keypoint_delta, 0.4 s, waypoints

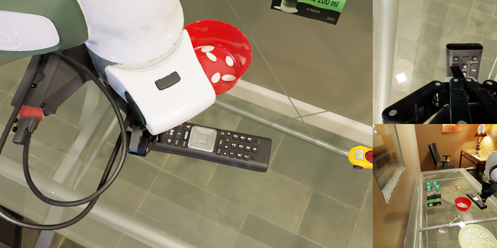R -46 503 243, 0 100 0, 22 0 97, 0. Camera 553, 0 89 45, 100 0 0

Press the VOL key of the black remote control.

R502511502500500501500499501
